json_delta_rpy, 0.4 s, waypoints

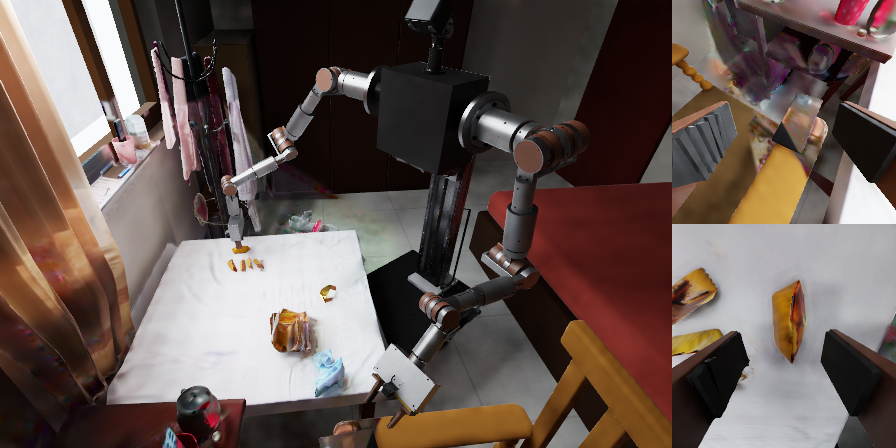R 576 -598 61, 0 0 -100, -53 -85 0, 55. L 665 458 218, 74 0 -67, 0 -100 0, 72. Base. Camera 1049 778 1111, -50 -66 -56, -80 61 0

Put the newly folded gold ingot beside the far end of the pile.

{"right": {"position": {"x": -1.2, "y": -0.2, "z": 23.3}, "rotation": {"roll": 0.0, "pitch": 0.0, "yaw": 0.1}, "grip": 0.75}, "left": {"position": {"x": 0.1, "y": 0.0, "z": 0.1}, "rotation": {"roll": 0.0, "pitch": -0.1, "yaw": 0.0}}}
